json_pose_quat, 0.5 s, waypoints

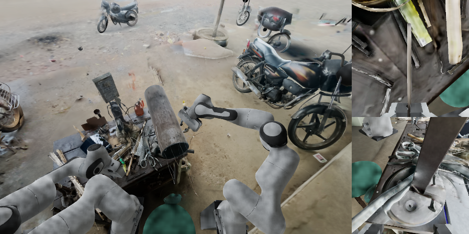R 516 -16 165, -43 50 -75, 77 64 0, 45. L 163 440 72, -26 -12 -96, -18 -97 18, 2. Camera -109 10 1072, 62 3 -78, 5 -100 0
{"right": {"position": [0.516, -0.016, 0.165], "rotation": [0.319, -0.396, -0.849, -0.147], "gripper": 0.045}, "left": {"position": [0.163, 0.440, 0.072], "rotation": [0.076, 0.984, -0.102, -0.125], "gripper": 0.002}}

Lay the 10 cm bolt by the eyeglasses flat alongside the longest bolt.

{"right": {"gripper": 0.046}, "left": {"position": [0.179, 0.350, 0.065], "rotation": [0.155, 0.868, -0.452, -0.132], "gripper": 0.000}}
